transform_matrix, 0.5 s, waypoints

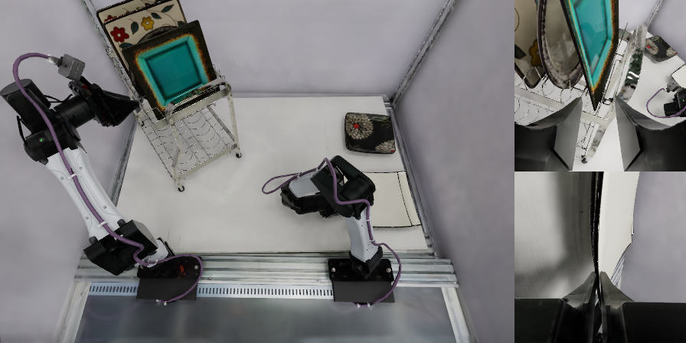R 204 -286 43, 30 -87 -39, 5 -40 92, 5. L 317 346 452, 77 -63 -11, -60 -77 20, 38. Camera -171 15 969, 49 1 -87, 2 -100 -1
right matrix: 0.953 0.045 0.299 0.204 0.291 -0.397 -0.870 -0.286 0.079 0.917 -0.392 0.043; gripper: 0.005
left matrix: 0.209 -0.605 0.769 0.317 0.087 -0.771 -0.630 0.346 0.974 0.199 -0.108 0.452; gripper: 0.038

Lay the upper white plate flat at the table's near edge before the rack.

right matrix: 0.961 0.063 0.268 0.196 0.271 -0.381 -0.884 -0.285 0.046 0.923 -0.383 0.045; gripper: 0.000
